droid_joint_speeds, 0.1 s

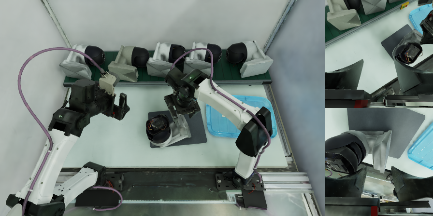R joints 43 103 99 -76 0 23, 235 -57 175, 13 13 -98, 36 -93 -7, 67. L joints -17 54 65 -47 12 6, 246 199 273, 70 -44 -56, -50 -86 4, 86. Camera -175 8 951, 51 2 -86, 1 -100 -2

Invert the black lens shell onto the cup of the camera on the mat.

[0.03, -0.07, -0.05, 0.17, -0.20, -0.63, 0.00, 0.19, -0.33, -0.53, 0.53, 0.17, -0.67, 0.00]
